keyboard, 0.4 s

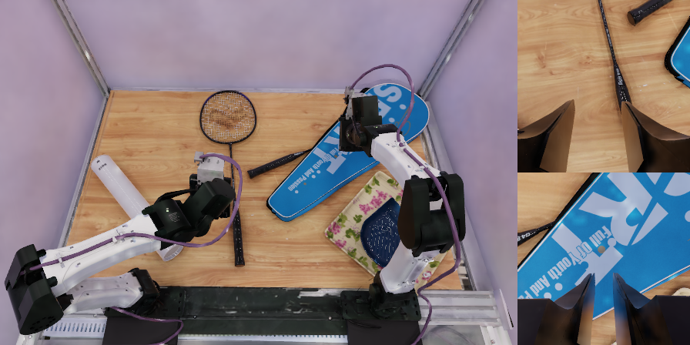R 262 861 601, -6 77 64, 100 2 6, 16. L -107 808 398, 10 58 80, 99 0 -13, 44. Camera 982, 0 86 50, 100 -1 0

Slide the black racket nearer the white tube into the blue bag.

R> d38 f7 w24 e2 x1 L> d26 f27 s21 k1 q4 j1 x1
